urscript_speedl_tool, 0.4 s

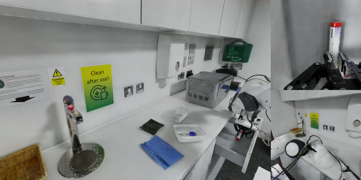R 876 714 917, -5 100 6, -67 -8 74, 17. Camera 539, 0 32 95, 100 0 0

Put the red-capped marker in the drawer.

speedl(in_tool([0.001, 0.000, 0.000, 0.00, 0.00, 0.00]), a=5)
rq_move(255)
